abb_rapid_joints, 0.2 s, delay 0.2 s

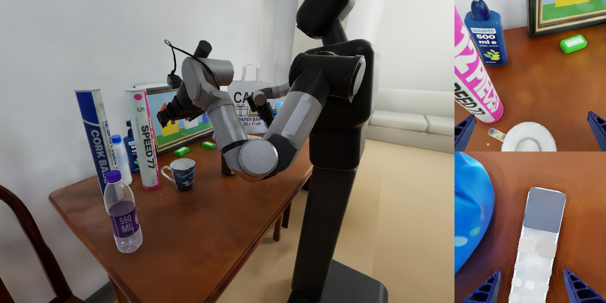R joints -63 -55 63 -74 -73 100 82, 333 -362 28, -37 -33 -87, -66 75 0, 59. L joints -14 46 29 -130 60 88 83, 438 319 271, 77 -23 -60, -26 -97 4, 103. Camera -142 802 476, 54 -74 -40, -81 -59 0
T_ROB_R: MoveAbsJ [-62.6,-55.5,62.7,-74.3,-72.6,99.6,81.7], vmax, fine, tool0;
T_ROB_R: g_MoveTo 58.8;
T_ROB_L: MoveAbsJ [-14.0,46.3,29.1,-130.2,59.7,88.1,82.7], vmax, fine, tool0;
T_ROB_L: g_MoveTo 103.4;

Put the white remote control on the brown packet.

T_ROB_R: MoveAbsJ [-65.0,-55.9,69.0,-73.3,-75.9,95.5,82.0], vmax, fine, tool0;
T_ROB_R: g_MoveTo 58.7;
